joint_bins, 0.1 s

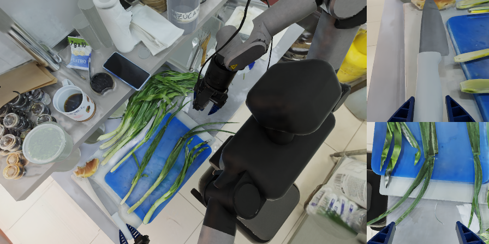R joints 18 -164 -51 -124 18 -38 43, 243 9 238, -4 37 -93, 100 8 0, 59. L joints 63 83 -10 -80 50 -65 66, 171 574 70, 92 -13 -38, -14 -99 0, 30. Camera 126 262 1019, 17 -19 -97, -75 -66 0

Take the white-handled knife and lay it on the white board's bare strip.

128 128 128 128 128 128 128 149 124 124 127 127 130 133 131 0
